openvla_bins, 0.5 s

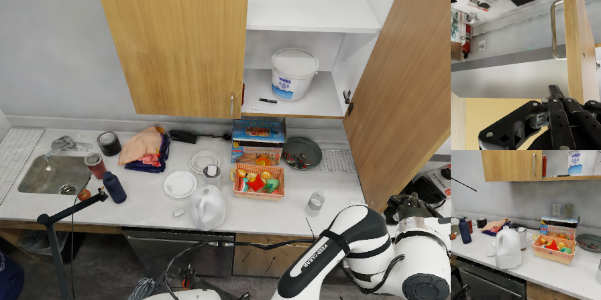R 501 126 779, 46 -33 82, -85 -42 31, 0. Camera 1374, 0 -63 -77

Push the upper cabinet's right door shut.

110 116 138 128 127 126 0
